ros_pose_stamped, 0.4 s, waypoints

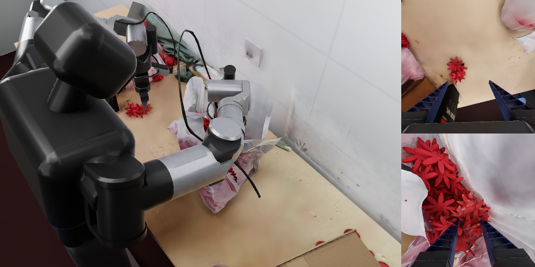R 497 24 110, 18 22 -96, 96 -26 12, 48. L 357 369 112, 1 0 -100, -34 -94 0, 102. Camera -114 -619 1141, 40 52 -75, 80 -61 0
right_pose: {position: {x: 0.4970, y: 0.0244, z: 0.1098}, orientation: {x: -0.780, y: -0.609, z: -0.138, w: 0.032}}
right_gripper: {position: 0.0480}
left_pose: {position: {x: 0.3570, y: 0.3689, z: 0.1124}, orientation: {x: 0.985, y: -0.173, z: 0.004, w: 0.001}}
left_gripper: {position: 0.1023}

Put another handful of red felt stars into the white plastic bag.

right_pose: {position: {x: 0.5003, y: 0.0241, z: 0.1012}, orientation: {x: -0.781, y: -0.608, z: -0.138, w: 0.032}}
right_gripper: {position: 0.0044}
left_pose: {position: {x: 0.3554, y: 0.3781, z: 0.1088}, orientation: {x: 0.985, y: -0.172, z: 0.002, w: 0.000}}
left_gripper: {position: 0.1032}
